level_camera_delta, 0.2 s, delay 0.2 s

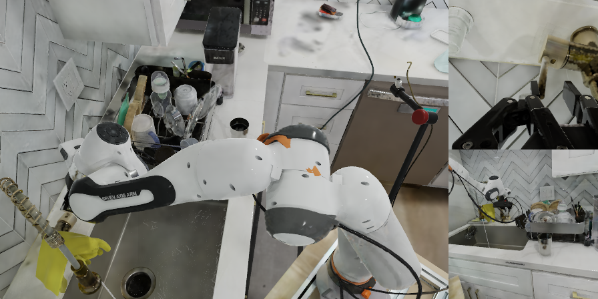R -439 800 484, -58 81 -1, 1 -1 -100, 33. Camera 931, 0 76 65, 100 0 0

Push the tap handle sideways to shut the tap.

R486498475501503502499
